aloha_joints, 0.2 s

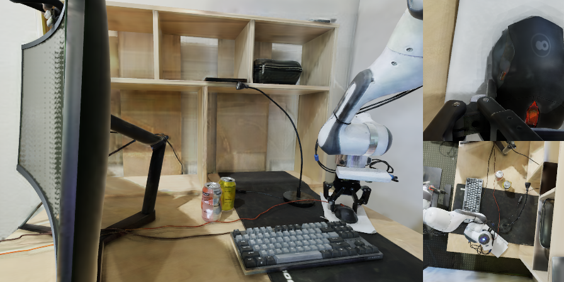R joints -14 42 -4 -104 5 146 3, 619 -192 21, 1 0 -100, 43 90 0, 65. Camera 18 385 363, 98 -16 -14, -16 -99 2
[-0.240, 0.726, -0.065, -1.807, 0.086, 2.546, 0.059, 0.74]

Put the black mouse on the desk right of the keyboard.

[-0.229, 0.737, -0.074, -1.794, 0.083, 2.538, 0.072, 0.51]
